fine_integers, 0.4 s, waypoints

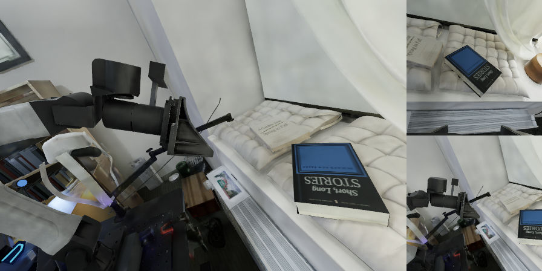R 380 5 281, 83 -8 -55, 9 -96 26, 74. Camera 392 -276 446, -1 90 -43, 91 -17 -37
37992,506,28079,25915,2965,13763,7400

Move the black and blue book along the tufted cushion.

41779,-1160,19573,21452,7122,11071,7400
